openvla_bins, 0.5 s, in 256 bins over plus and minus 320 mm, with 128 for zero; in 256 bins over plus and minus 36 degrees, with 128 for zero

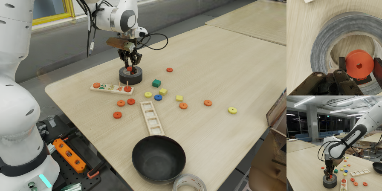R -69 -149 1068, -1 80 60, -84 -33 44, 36. Camera 602, 0 -79 -61

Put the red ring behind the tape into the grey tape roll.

128 138 134 128 128 128 0
